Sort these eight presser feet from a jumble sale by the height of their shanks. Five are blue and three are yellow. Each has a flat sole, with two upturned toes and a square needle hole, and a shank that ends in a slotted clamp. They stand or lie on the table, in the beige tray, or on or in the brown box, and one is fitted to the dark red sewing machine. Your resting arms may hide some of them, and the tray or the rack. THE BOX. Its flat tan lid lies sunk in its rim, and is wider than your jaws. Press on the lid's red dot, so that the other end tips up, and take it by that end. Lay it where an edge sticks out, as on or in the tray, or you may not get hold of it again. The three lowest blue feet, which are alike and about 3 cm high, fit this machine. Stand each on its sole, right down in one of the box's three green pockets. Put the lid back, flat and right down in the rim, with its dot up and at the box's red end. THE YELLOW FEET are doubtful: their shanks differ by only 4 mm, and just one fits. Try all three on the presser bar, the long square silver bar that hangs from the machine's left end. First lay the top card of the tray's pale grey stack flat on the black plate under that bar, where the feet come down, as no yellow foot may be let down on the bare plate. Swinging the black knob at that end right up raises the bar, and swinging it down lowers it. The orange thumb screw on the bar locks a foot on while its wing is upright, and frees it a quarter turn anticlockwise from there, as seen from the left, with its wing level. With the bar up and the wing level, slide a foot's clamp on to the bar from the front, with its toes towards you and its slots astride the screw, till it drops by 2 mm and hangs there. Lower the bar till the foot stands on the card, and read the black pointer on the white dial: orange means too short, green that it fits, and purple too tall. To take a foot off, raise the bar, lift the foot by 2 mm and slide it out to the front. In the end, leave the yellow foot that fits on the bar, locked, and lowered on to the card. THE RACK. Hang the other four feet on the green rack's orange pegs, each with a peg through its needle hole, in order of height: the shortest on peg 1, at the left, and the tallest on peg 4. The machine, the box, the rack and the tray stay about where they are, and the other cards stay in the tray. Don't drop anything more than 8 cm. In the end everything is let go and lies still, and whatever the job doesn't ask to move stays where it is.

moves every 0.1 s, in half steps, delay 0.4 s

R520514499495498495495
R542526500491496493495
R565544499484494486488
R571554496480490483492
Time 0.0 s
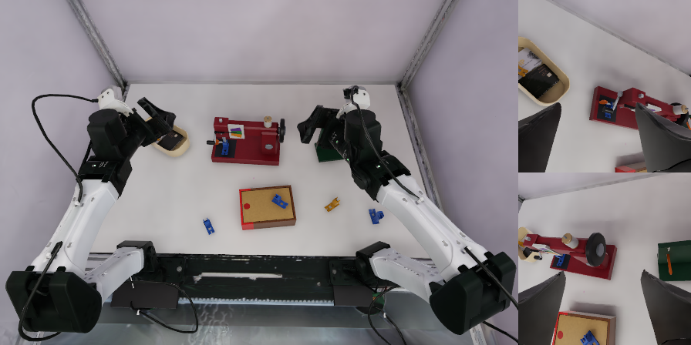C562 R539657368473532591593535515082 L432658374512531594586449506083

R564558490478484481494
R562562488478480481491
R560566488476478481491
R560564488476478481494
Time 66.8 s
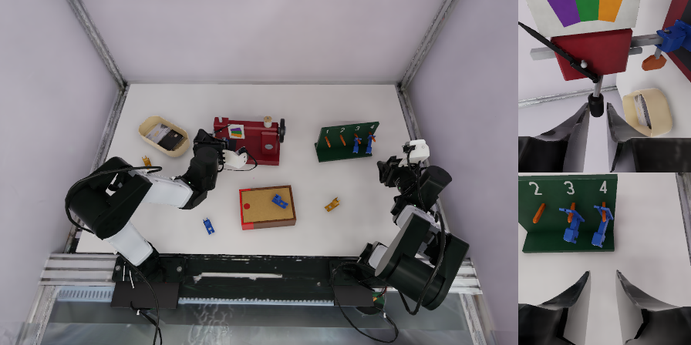C562 R597694361490525596599499510024 L457685384505519598499598481016

L504510499
L502510498
L502510498
L502510500
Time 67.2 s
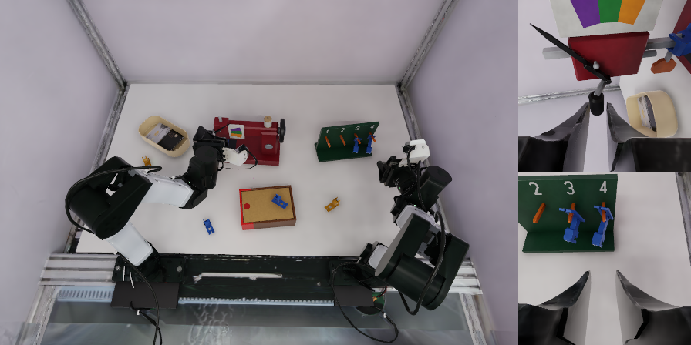C562 R597694361490525596599499510024 L457684384505518598500598482016

L502510498
L502510498
L501504504
L503498510
L502492514
L502486518
L499484522
L497482522
L497486522496498501495
L495490520496498503495
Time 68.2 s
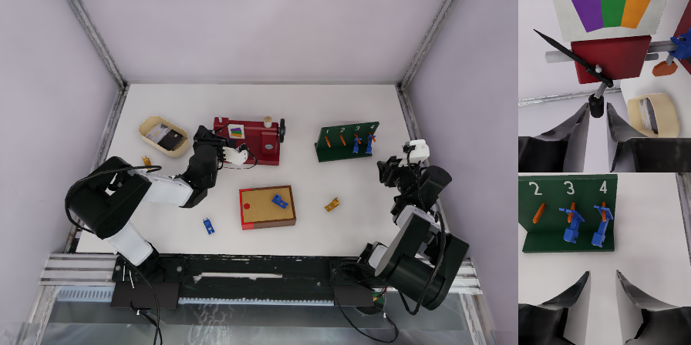C562 R597694361490525596599499510024 L458683385506517598500598483016

L494494515496496503500
L494496511
L493498509
L493498509
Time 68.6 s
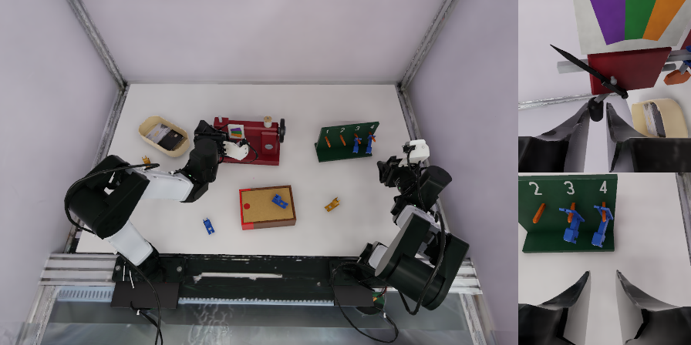C562 R597694361490525596599499510024 L459681388507518598500598482014

L493498509
L495498509
L493498509
L493498509
L493498509
L493498509
L493498509
L497500506496498501505
L499502504496498501505
L498504502496498501511
L496510497496498501507
L494512497496498501505
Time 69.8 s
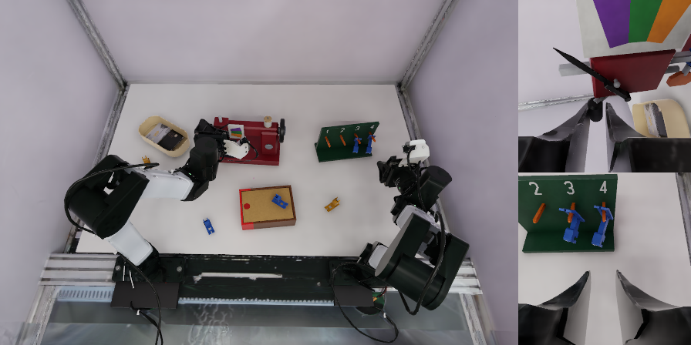C562 R597694361490525596599499510024 L459681389507518598499598482014

L492516497494496503500
L492516497494496503500
L492516497494496503500
L492516497494496503500
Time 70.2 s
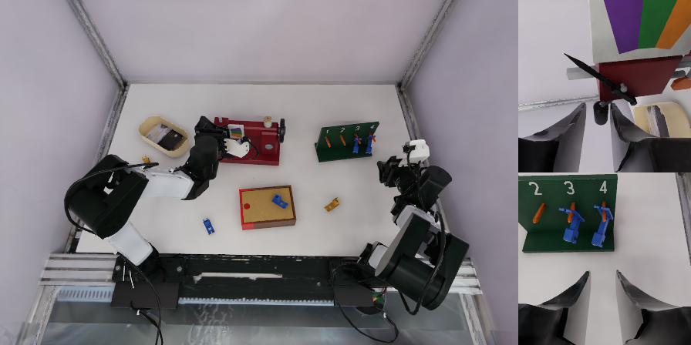C562 R597694361490525596599499510024 L460680389508517598500599483024

L492516497496496503500
L492516497496496503500
L492516497496498503500
L494514497496498503500
L494514497496498503500
L494514497496498503500
L494514497
L496512497
L496512497
L498510498
L498508498
L498506498
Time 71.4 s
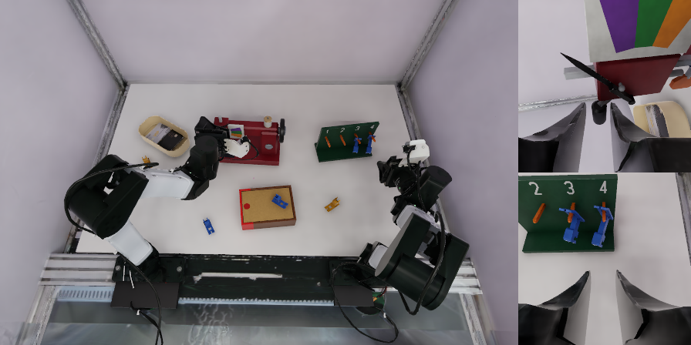C562 R597694361490525596599499510024 L459680389507518598499598482024

L498504498
L498504498
L498504498
hold
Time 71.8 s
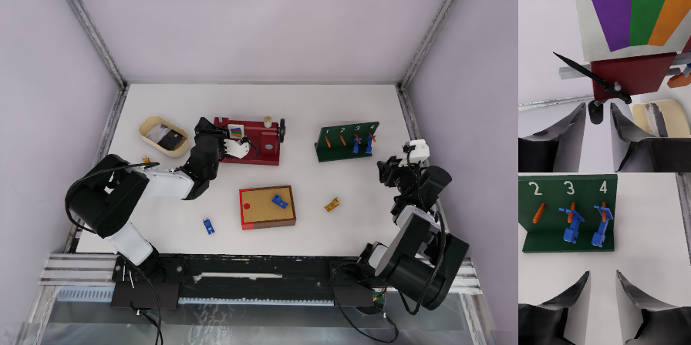C562 R597694361490525596599499510024 L459681389507518598499598482024

hold
hold
hold
L500494482
L499490464
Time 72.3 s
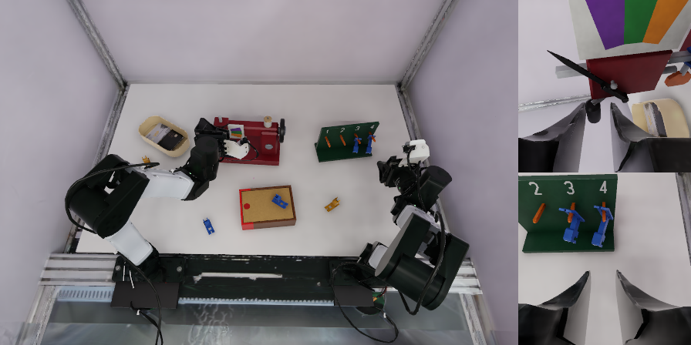C562 R597694361490525596599499510024 L459681389507519598498598481024

L496486441501498490500
L492484428500496484500
L492490436498494467500
L492496453498490455500
L490504466497488445496
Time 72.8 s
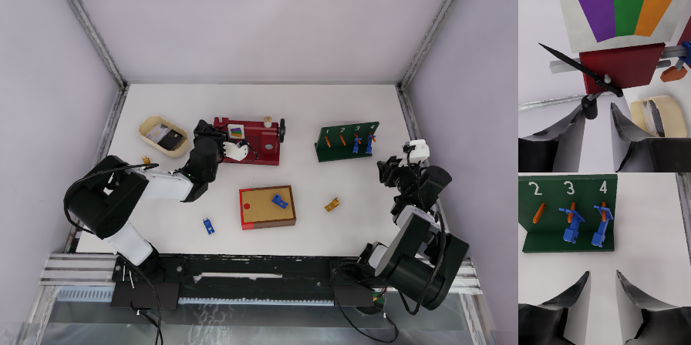C562 R597694361490525596599499510024 L458682386506520598498598480025

L494512469496488441500
L498514471496488439493
L500510474496488437500
L499508480499488435494
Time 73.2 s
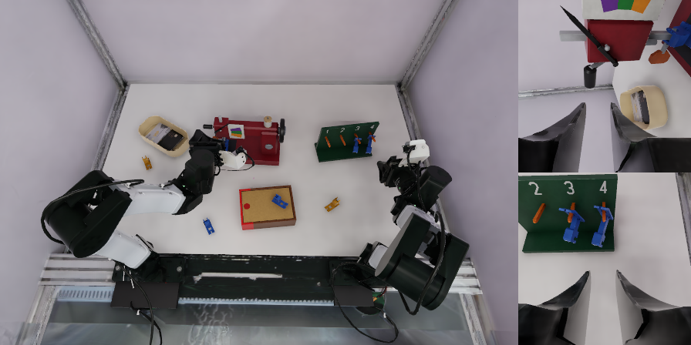C562 R597694361490525596599499510024 L456682377506520598515597479024

L496508481499488435500
L500508486499488435494
L504506488499488435500
L507506491499488435495
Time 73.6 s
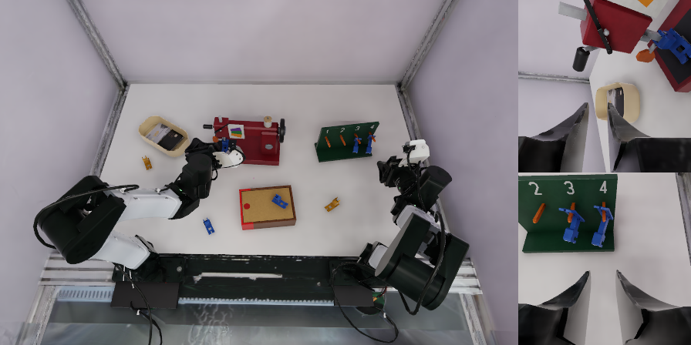C562 R597694361490525596599499510024 L455686374505521598541589478017

L505508493497488435500
L504510497497488435500
L504512501497488435500
L507512505497490435500
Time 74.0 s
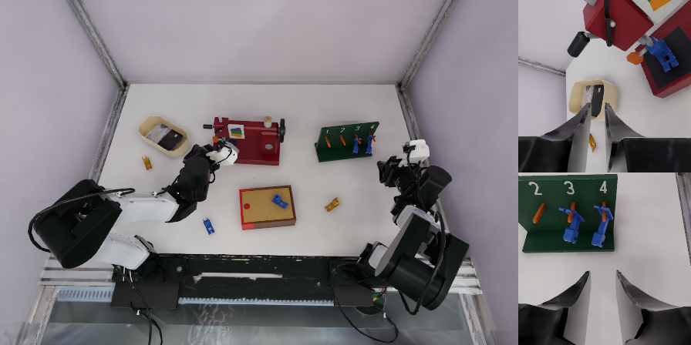C562 R597694361490525596599499510024 L455689372505522597565573480011

L513512506499492435500
L517510510499492435491
L520510513499492435491
L522510519499492433500
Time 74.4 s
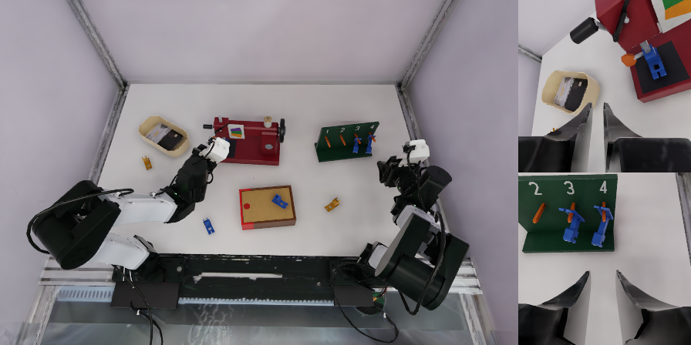C562 R597694361490525596599499510024 L454692371503523597584552485009

L521508523501492434500
L525506528501492434500
L528502530501492434500
L532496533503492432500
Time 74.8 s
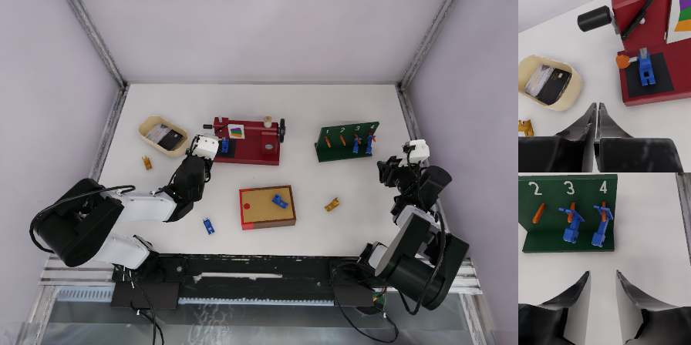C562 R597694361490525596599499510024 L454695372503525597596527490000

L533492539505492430500
L534484547507492434500
L535476551510494443500
L534464547512498455500
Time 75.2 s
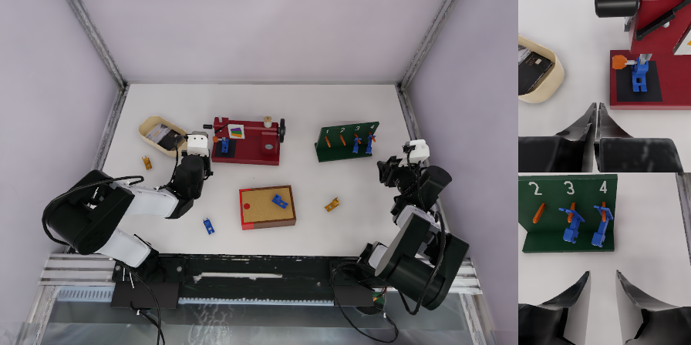C562 R597694361490525596599499510024 L455701374504529596600500496000

L531460542512500467500
L525462540513502478500
L523464539512502484500
L521468539512502489500
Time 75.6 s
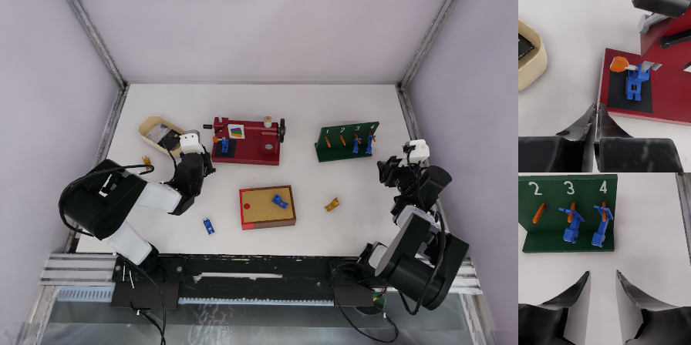C562 R597694361490525596599499510024 L457705378505530595597476503000

L519466539511502491500
L519466541511504491500
L516466534511504491500
L514468528509504493500
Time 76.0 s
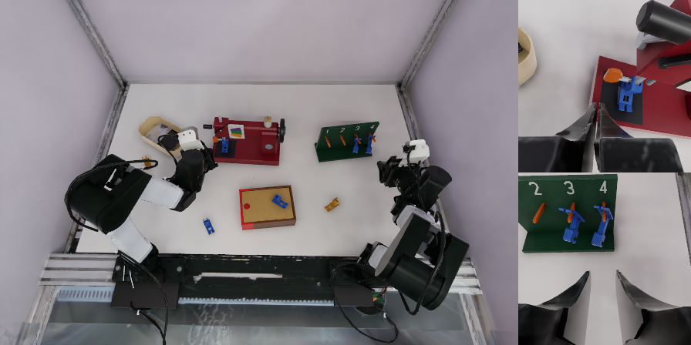C562 R597694361490525596599499510024 L458704381505529596595470504000

L515468520509504493500
L517468521509504493500
L515468520509504495500
L515468520511502495500
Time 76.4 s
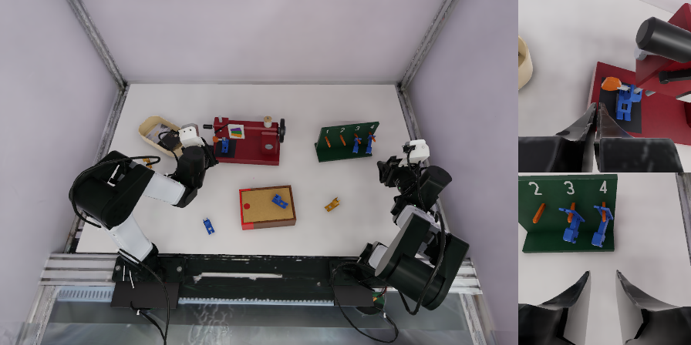C562 R597694361490525596599499510024 L459704384506528596595469504000

L512472516509502495500
L507484509506502497500
L503492504
L502494502
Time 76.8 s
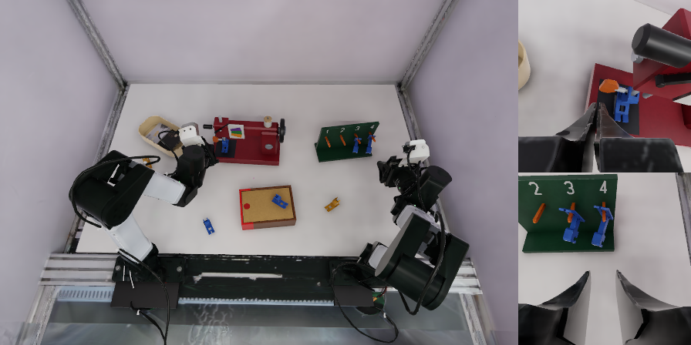C562 R597694361491525596599499510024 L460702385507527596595468502000

hold
hold
hold
hold
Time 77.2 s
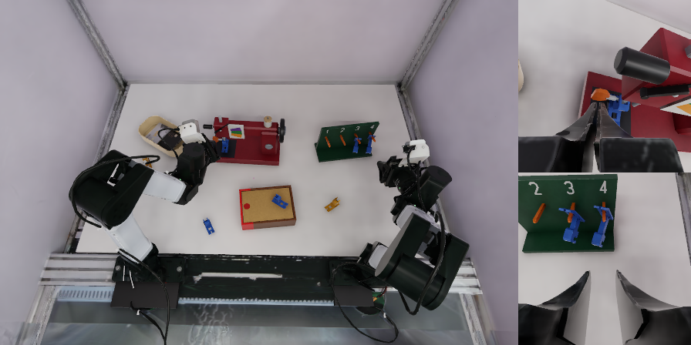C562 R597694361491525596599499510024 L461700386508524597594466501000

hold
hold
L499502504
L501500508
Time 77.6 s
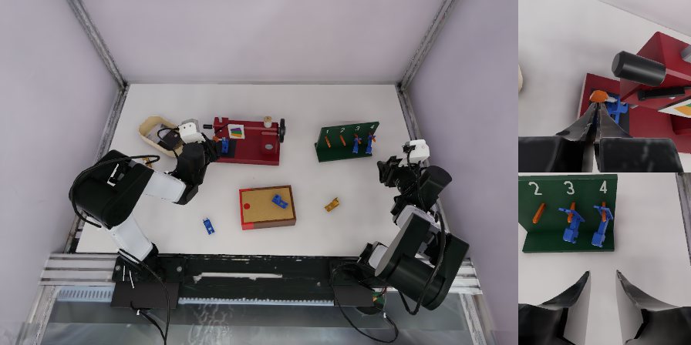C562 R597694361491525596599499510024 L461700386508523597594466500000

L502500512
L504500513500504502500
L505502511
L503504510
L503502510
L504502513
L503506510
